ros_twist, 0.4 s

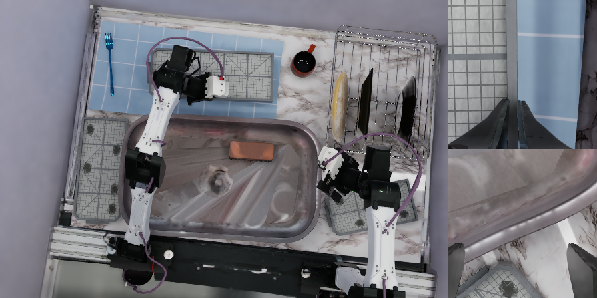R 292 -211 193, 23 65 -72, 93 -36 -3, 69. L 499 143 88, 5 -71 -70, -100 -8 2, 7. Camera 148 55 1505, 14 2 -99, 13 -99 0

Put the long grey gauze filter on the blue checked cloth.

right_twist: {linear: {x: 0.000, y: 0.000, z: 0.000}, angular: {x: 0.00, y: 0.00, z: 0.00}}
right_gripper: {position: 0.070}
left_twist: {linear: {x: 0.007, y: 0.000, z: -0.068}, angular: {x: 0.00, y: 0.00, z: 0.00}}
left_gripper: {position: 0.000}
